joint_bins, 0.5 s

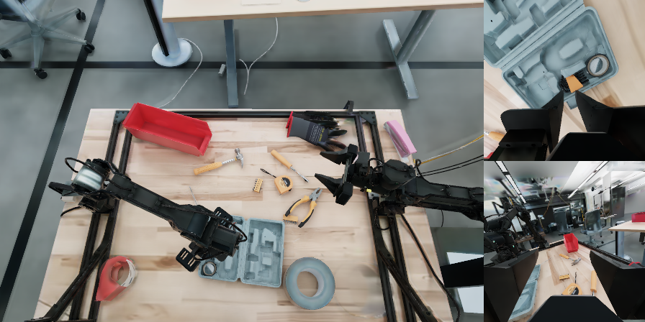R joints -7 2 0 4 11 14, 65 -228 209, 32 95 5, 92 -30 -25, 80. L joints -19 115 86 -58 -1 17, -130 99 64, 0 -4 -100, -80 60 -2, 21. Camera -309 -19 1014, 43 2 -90, 1 -100 -2

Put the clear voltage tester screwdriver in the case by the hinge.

128 128 128 128 128 128 255 172 89 74 150 124 226 65
